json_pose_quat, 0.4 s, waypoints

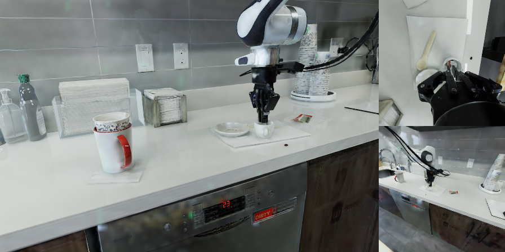R 638 -104 62, -7 2 -100, -99 9 7, 13. Camera 33 399 286, 88 -36 -30, -39 -92 -4
{"arm": {"position": [0.638, -0.104, 0.062], "rotation": [0.019, 0.674, -0.738, -0.030], "gripper": 0.013}}

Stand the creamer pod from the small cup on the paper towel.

{"arm": {"position": [0.635, -0.105, 0.060], "rotation": [0.018, 0.673, -0.739, -0.023]}}
